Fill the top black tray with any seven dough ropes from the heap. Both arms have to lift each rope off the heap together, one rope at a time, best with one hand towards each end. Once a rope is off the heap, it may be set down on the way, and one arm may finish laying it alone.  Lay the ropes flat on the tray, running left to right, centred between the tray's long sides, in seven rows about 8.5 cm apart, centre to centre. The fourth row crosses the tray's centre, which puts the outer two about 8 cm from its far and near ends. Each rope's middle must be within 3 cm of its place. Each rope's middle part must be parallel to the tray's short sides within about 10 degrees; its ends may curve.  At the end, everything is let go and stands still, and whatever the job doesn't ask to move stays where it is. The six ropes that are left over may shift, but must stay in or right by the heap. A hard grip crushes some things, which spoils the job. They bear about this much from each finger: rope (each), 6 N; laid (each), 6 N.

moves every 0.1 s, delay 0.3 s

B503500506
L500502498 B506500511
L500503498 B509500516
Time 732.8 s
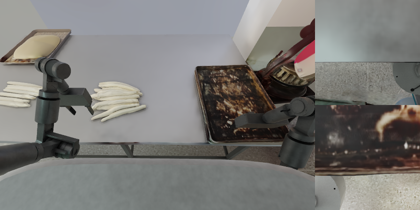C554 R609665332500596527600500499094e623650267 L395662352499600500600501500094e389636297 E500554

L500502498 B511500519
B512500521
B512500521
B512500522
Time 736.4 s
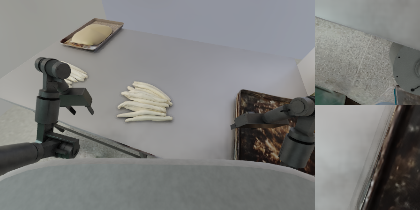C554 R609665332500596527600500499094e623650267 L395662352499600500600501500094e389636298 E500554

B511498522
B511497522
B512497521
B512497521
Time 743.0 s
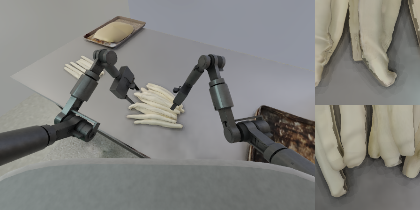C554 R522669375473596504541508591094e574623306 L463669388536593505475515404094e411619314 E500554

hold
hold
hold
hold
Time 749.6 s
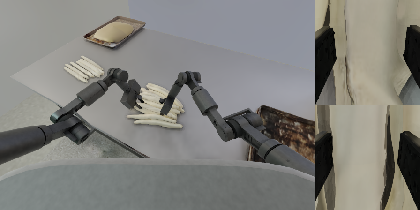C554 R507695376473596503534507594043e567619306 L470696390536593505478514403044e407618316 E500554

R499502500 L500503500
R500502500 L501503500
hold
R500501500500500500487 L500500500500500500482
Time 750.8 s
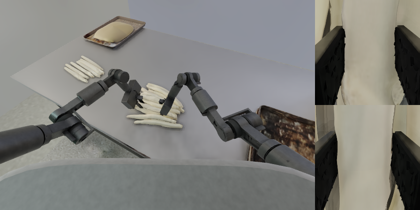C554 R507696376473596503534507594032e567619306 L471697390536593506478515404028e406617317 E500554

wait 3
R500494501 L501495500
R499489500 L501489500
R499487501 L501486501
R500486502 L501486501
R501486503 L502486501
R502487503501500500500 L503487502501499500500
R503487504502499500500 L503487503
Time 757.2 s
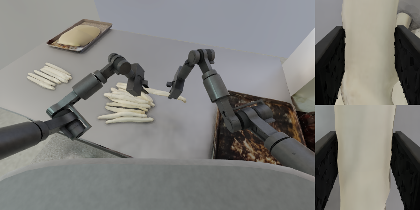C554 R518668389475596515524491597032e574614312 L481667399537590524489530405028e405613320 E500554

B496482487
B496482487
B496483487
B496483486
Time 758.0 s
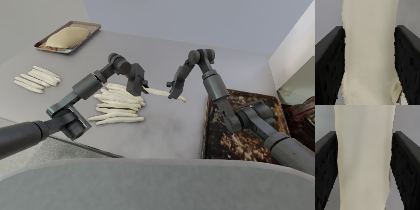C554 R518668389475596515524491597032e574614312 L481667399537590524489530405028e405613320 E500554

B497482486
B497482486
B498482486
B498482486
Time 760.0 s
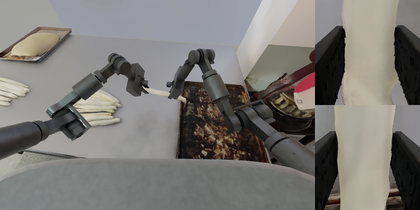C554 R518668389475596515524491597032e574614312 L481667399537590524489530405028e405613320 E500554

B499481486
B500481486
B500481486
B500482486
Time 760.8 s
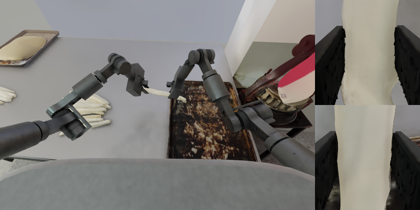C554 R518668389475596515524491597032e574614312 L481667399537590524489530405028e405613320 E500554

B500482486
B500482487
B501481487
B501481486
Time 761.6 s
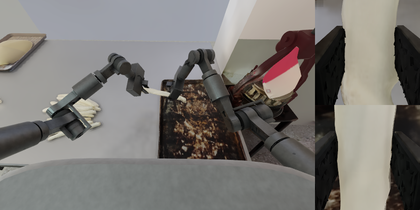C554 R518668389475596515524491597032e574614312 L481667399537590524489530405028e405613320 E500554

B501482486
B501482486
B501482486
B501486490
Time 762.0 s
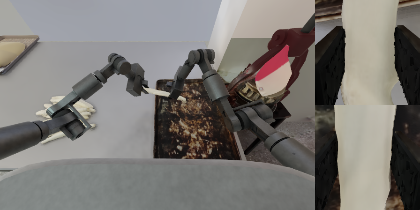C554 R518668389475596515524491597032e574614312 L481667399537590524489530405028e405613320 E500554

B501491494
hold
hold
hold
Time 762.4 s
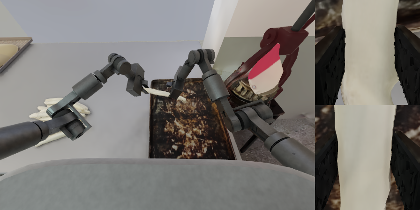C554 R518668389475596515524491597032e573614313 L481667399537590524489530405028e404613319 E500554

hold
R505501505501499499500 L505500503501499500500
R509501509502499499500 L508500507502499499500
R509500510503499500500 L509500508503499499500
R509500510503498500500 L509500508503498499500
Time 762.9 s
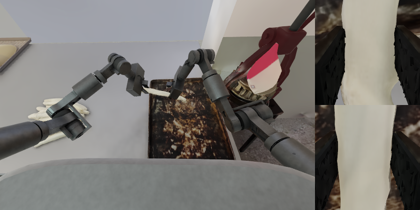C554 R518668390476596516523490597032e574614313 L482667400537590525490531405028e406613320 E500554

R510500510503498499500 L510500507503498499500
R509500509503499499500 L509500507503499500500
R509501509504498499500 L509500507503499500500e501497502
R510501511504498499500 L510500507504498499500e500498501
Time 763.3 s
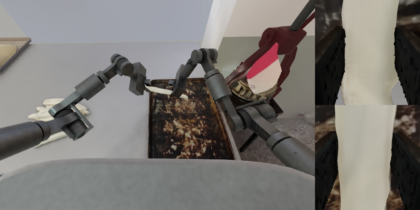C554 R522668394476595519521486597032e577615313 L486667403538588530493535407028e408613320 E500554

R509500510503498500500 L509499507504498499500
R509500510504498500500 L509500507504498499500
R509500510504498499500e501505497 L509500507504498499500
R509501509504498499500e500504497 L508500506504498500500
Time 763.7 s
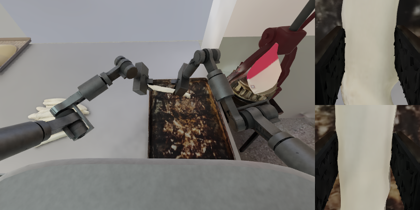C554 R526668398476594523518481596032e579615313 L489667406537586535495540408028e409612320 E500554

R508501509504498500500 L508500507504498500500
R509501510504498499500 L509501507504498499500e503500500
R509500510504498499500 L509500507504498499500e502501500
R509500510504498499500 L508500507505498499500
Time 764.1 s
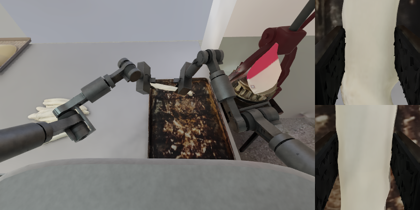C554 R530668402477593528514474596032e581617313 L493666409537583542499546411028e411613319 E500554

R510500510505498499500 L509501507505498499500
R509500509504498500500 L508501506504498500500
R508500510504498500500 L509500506504498499500
R509500510505497499500e501505496 L510500507505498499500
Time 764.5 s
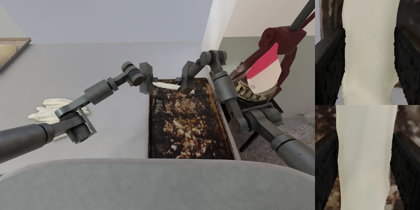C554 R534668406477591534511468594032e583618312 L496667412537579549502551414028e413615318 E500554

R509500509505498499500e499505495 L509501507505498499500
R508501509504498499500 L508500507505498499500
R509500510504497499500 L509501507504497500500
R509500510505497499500 L509500506504497500500
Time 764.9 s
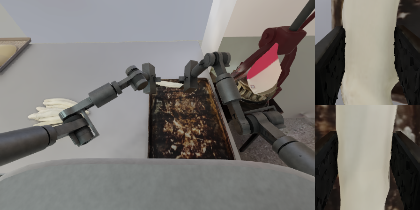C554 R538668411477589539508462592032e585620311 L500666415536575555506557418028e417616316 E500554

R509500510505498499500 L510500506505498499500
R510501510504498499500 L509501507505498499500
R509500509504498500500 L509500506504498499500
R508500510504498500500 L509500506504498499500
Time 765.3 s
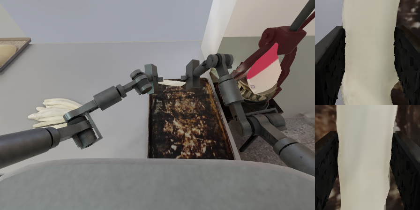C554 R541667415476587544503455589032e587621310 L504667418534571561510562422028e421617315 E500554

R509501510505498499500e500504497 L510501507505498499500
R509499510505497499500e499504496 L510500507505498499500
R509501509504498499500 L509500507505498500500
R509501510504498499500 L509501507505498500500
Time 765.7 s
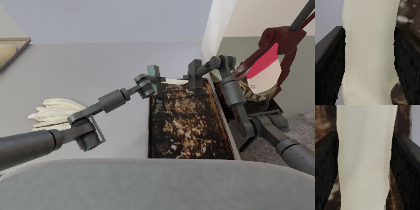C554 R546667419476584549500449586032e590623310 L508667421533566567513567427028e425618313 E500554

R508500510504498499500 L509501506504498499500
R509501509504498500500 L510502506504498499500e509496500
R509503510504498500500 L510503507504498499500e511494501
R508504509504498499500 L509503507504499500500
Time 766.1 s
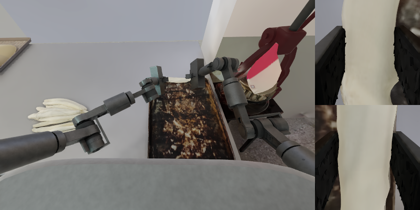C554 R549667423475581554496444583032e591624309 L511667424531561572516572432028e430618311 E500554

R508506509504498499500 L508507506504499500500
R507509508504498500500 L508509505504498500500
R506509506503498500500 L508508504504498500500
R505510505503498499500 L506509503504499499500
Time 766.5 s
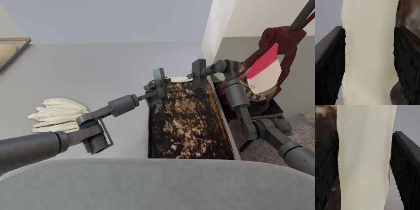C554 R552668428474577558493439579032e594625308 L514670427530557577519575437028e434617311 E500554

R503512504503499499500e497506494 L504512502504499499500
R502513503503499500500e497507494 L503512501503499500500
R502513502 L502511500503500501500
R502513501502499499500 L500512500
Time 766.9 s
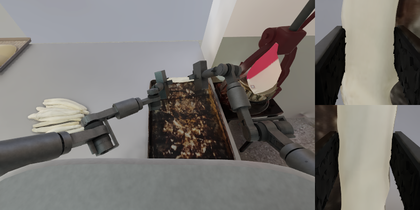C554 R555673430473575561490435575032e595627307 L517675428529552580523578441028e439615310 E500554

R501511500 L500512500502500501500
R501510500 L499509501
R501509500 L498507501
R501507500 L499506500
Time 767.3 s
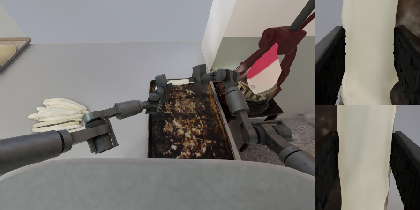C554 R555678430473573563489433574032e594629305 L517680428528550582523580444028e442612311 E500554

R501505500 L499506500
R500503500500499500508 L500503501500499500514
R500501500500499500508 L500502501500499500514
hold
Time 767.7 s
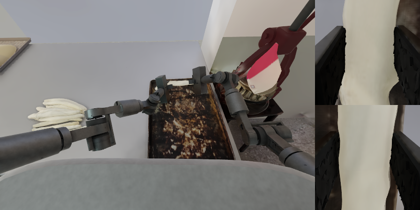C554 R555680431473573563489433573032e594629304 L517681429529549583522581445028e443609312 E500554

hold
hold
hold
R501497497 L500497496
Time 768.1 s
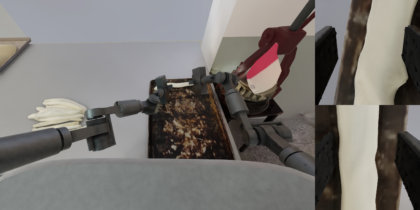C554 R555681430472573562488433573040e595629304 L517681429528549582522580445041e442610312 E500554

R503493494 L498495491
R504492493 L495496489
R503494493 L492495490
R502494492 L492494491e484525487
R502494492 L492494491e489526483
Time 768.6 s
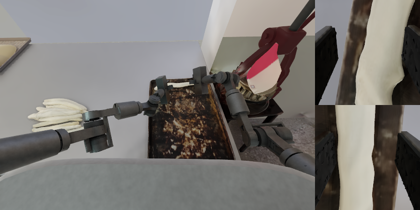C554 R556678429472573563488433573040e595631303 L517679425528549583522580445041e437615311 E500554

R500495492 L491495492498500500500
R498496491499501500500 L490494494497502501500
R498497491 L489495496e488512493
R496498491498502501500 L489495496498502501500e491513491
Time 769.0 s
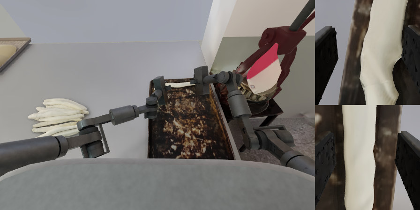C554 R556676426472573563488433573040e596633301 L514677421529550582522580444041e430623308 E500554

R494500491497502501500 L487497496497502501500
R494501491497502500500 L487497497497502500500
R494501491497502501500 L486499497497502501500
R493500491497502501500 L486500496497503502500e488506497
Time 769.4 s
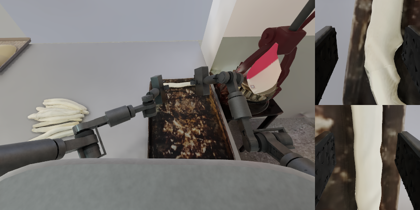C554 R555675422473574561491435575040e596634299 L509674420530553579518578440041e425627306 E500554

R494500492497502500500 L487500497497503502500e491507495
R494500492496502500500 L487501496496502501500
R493500491496502501500 L486501496496503501500
R493500491496502501500 L486500497497503501500
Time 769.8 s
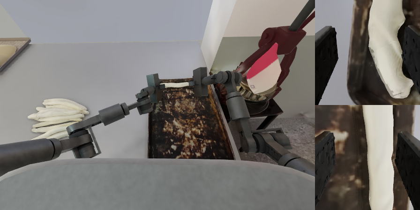C554 R553675418475577559494438578040e593634299 L504673419532557576514576437041e418628307 E500554

R494500491496503501500 L486500497497503502500e489502500
R493500491496503501500 L486501496496503502500e491502499
R494500492496503501500 L488501497496503501500
R494500492495503501500 L487501497496503502500
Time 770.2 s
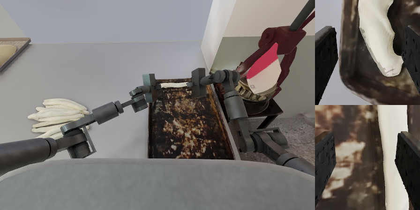C554 R550676414476580554498443582040e591634299 L498674417534562571509573432041e412628308 E500554

R493500491495503501500 L486500497496503502500
R493500492496502501500 L486499497496504502500e491500500
R494500492496503501500 L486500497496504502500e492501499
R494500491495503501500 L486501496496503501500
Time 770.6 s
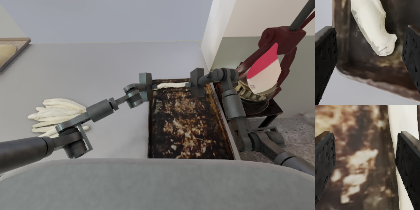C554 R547675411477583550502449586040e588633300 L493674415536567565504569427041e407627309 E500554

R494500491495503500500 L488500496497503501500
R494499492495503501500 L487500497496503502500
R493500491495503501500 L486500496496504502500
R494500491496503501500 L486499497496504502500e493497502
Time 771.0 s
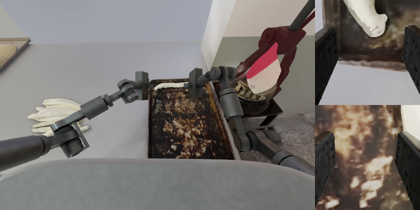C554 R545675407478586545507455589040e586631301 L487674414537571560499565424041e403626310 E500554

R493500491496503501500 L486501497496504502500e495498502
R493500491495503501500 L488500496496504502500
R494500492495503501500 L488500496496503502500
R494500492495503501500 L486500497496503502500
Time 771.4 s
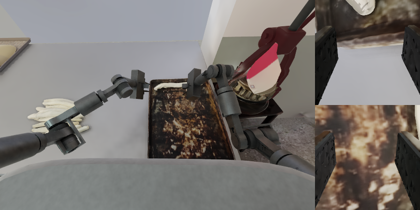C554 R542676403478589540512461592040e583630301 L482675412538576553492560420041e398624312 E500554

R493500491495503501500 L486500497496504502500
R494500491495503501500 L487499497496504502500
R494500491495503501500 L487499497496503502500
R493500491495503501500 L486500497496503502500
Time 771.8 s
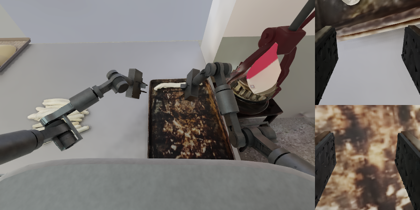C554 R539676400478591535516468593040e581628303 L476675410539580546485555418041e395620314 E500554

R494500492496503500500 L487500497497503501500
R494500492496502500500 L487499497497503501500
R493500491496502501500 L486500496496504502500
R494500491496503501500 L486500497496504502500
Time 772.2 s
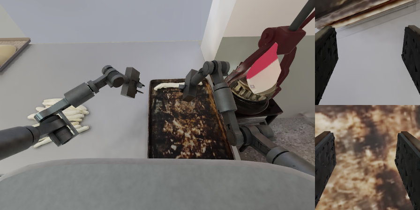C554 R537676396479593529521475595040e578627303 L471675409539583540480550416041e391617317 E500554

R494500491496503501500 L486500497496503502500
R493500491496503501500 L486500496497503502500e496496502
R494500492496502501500 L488500496497503501500e496497501
R494500492496502501500 L488500496497503501500
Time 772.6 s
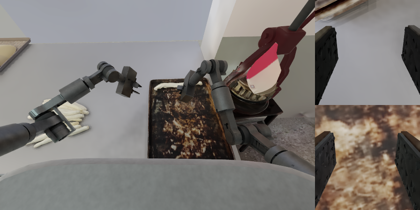C554 R534676392478595524525481595040e576626304 L465675407538586533474544414041e388614318 E500554

R493499491496503501500 L486499497497503501500
R493499491496502500500e501498502 L486500497497502502500
R494499492497502500500e502498503 L488499497497502502500
R496498493498502501500 L489499497498503501500
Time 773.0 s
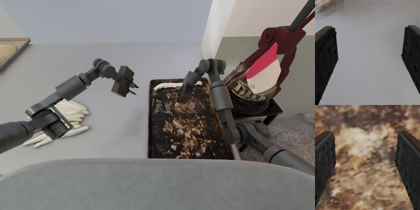C554 R532676388478596519529487595040e575625304 L460675405538588527469540414041e386611319 E500554

R496498494498501501500 L490499497498502501500
R496498495498501500500 L491499498
R497497496 L493497499499501500500
R497496496 L493497498499502500500
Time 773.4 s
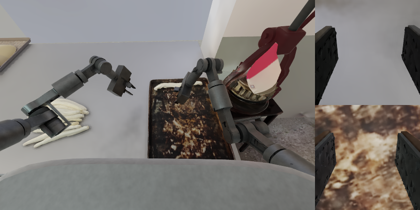C554 R530675385478596516531491595040e574624305 L455675404537590523466536413041e384609320 E500554

R497497496499501500500 L494496498
R497497496 L494497499499501501500
R498497497 L495497499
R498498498e505499503 L496497499
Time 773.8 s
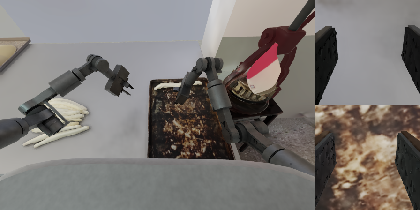C554 R528674384478596515532493594040e573624305 L452674403537591521464535413041e382608320 E500554

R498498498e505499503 L497498499
R498495497 L494495498
R497493495 L491491498
R497493495 L491491498
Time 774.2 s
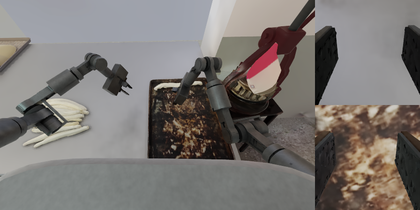C554 R526673382477596514532494594040e573624305 L450673403536591520463534413041e381607321 E500554

R498496497 L495495499
hold
hold
hold
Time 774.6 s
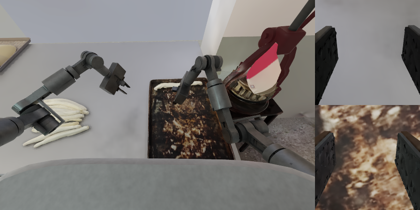C554 R526670381477596515533493594040e573624305 L447670402536591520463534413041e378606320 E500554

B500504503
B500508506
B500513508
B500517509
B500518509
B500518510
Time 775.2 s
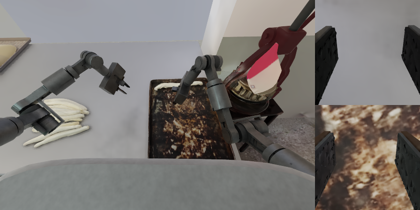C554 R526670381477596515533493594040e573624305 L447670402536591520463534413041e378606320 E500554

B500518510
B500518510
B500518510
B500518510
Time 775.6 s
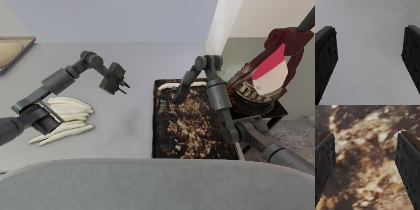C554 R526670381477596515533493594040e573624305 L447670402536591520463534413041e378606320 E500554

B499518510
B499518510
B499518510
B499518510
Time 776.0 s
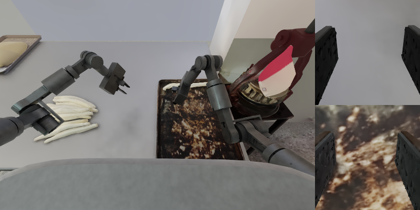C554 R526670381477596515533493594040e573624305 L447670402536591520463534413041e378606320 E500554

B499518510
B499518510
B500518510
B500518510
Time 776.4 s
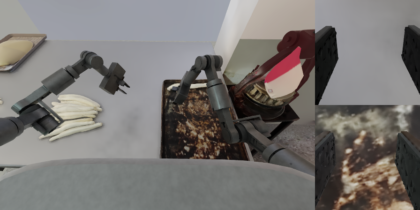C554 R526670381477596515533493594040e573624305 L447670402536591520463534413041e378606320 E500554

B500518510
B500518510
B500518510
B500518510
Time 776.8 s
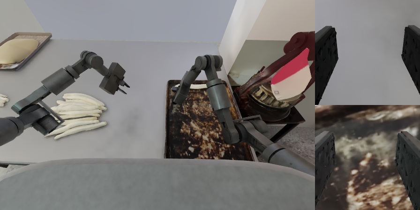C554 R526670381477596515533493594040e573624305 L447670402536591520463534413041e378606320 E500554

B500518510
B500518510
B500518510
B500518510
